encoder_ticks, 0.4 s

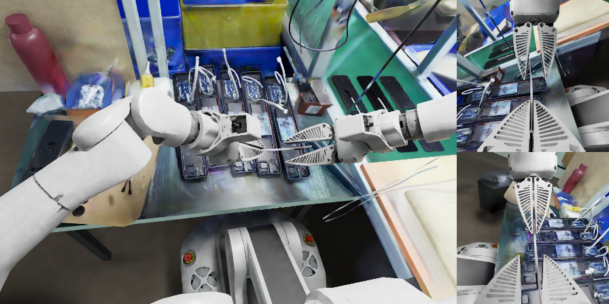R joints -79 -75 6 -153 32 -43 40, 375 -47 164, 33 64 -70, 93 -8 36, 40. L joints 66 75 8 -143 -26 29 -50, 389 35 167, 21 -70 -69, -92 9 -38, 3. Camera 35 212 706, 54 -16 -82, -17 -98 7
1148,1198,2111,308,2413,1554,2498,40,2804,2896,2134,425,1748,2378,1475,3

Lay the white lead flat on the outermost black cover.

1200,1231,2042,310,2364,1540,2510,0,2805,2895,2132,424,1748,2379,1475,0
